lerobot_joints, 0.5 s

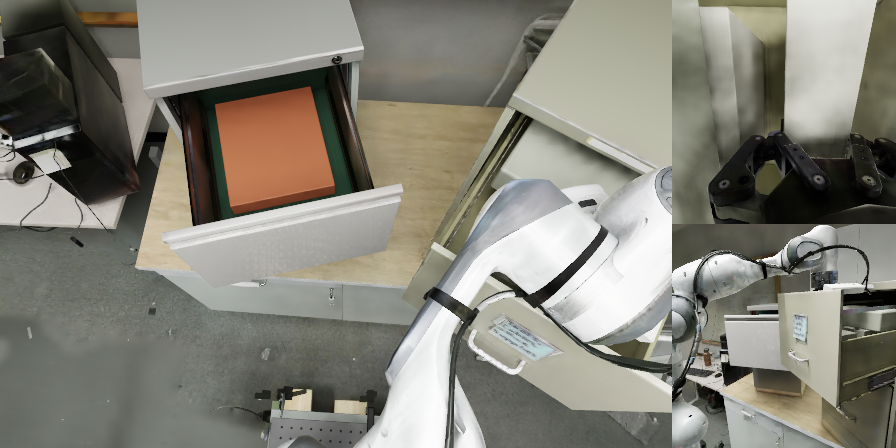R joints 4 0 -46 -76 -1 76 -102, 383 -359 591, 0 0 -100, -86 51 0, 57. Camera 196 -58 1299, 36 3 -93, 6 -100 -1
{"j1.pos": 3.6, "j2.pos": 0.0, "j3.pos": -46.1, "j4.pos": -75.7, "j5.pos": -0.5, "j6.pos": 76.4, "j7.pos": -101.9, "grip.pos": 65}

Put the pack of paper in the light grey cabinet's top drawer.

{"j1.pos": 3.1, "j2.pos": -0.8, "j3.pos": -46.5, "j4.pos": -63.1, "j5.pos": 1.8, "j6.pos": 74.2, "j7.pos": -102.2, "grip.pos": 20}
